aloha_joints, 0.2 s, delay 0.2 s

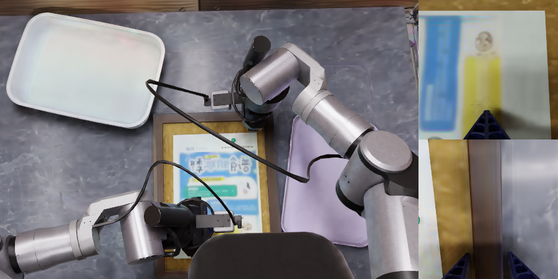R joints -72 -23 63 -47 -74 70 -143, 462 -75 28, 0 18 -98, 100 0 0, 36. L joints -31 50 -63 -127 44 59 102, 188 16 45, 0 -53 -85, -100 -2 1, 0. Camera 132 30 1123, 24 -1 -97, -4 -100 0
[-0.542, 0.872, -1.108, -2.222, 0.772, 1.023, 1.779, 0.00, -1.264, -0.393, 1.105, -0.815, -1.288, 1.225, -2.494, 0.35]

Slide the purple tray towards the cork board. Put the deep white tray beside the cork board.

[-0.459, 1.034, -0.874, -2.377, 0.781, 1.134, 1.370, 0.40, -1.266, -0.483, 1.093, -0.958, -1.298, 1.285, -2.398, 0.36]
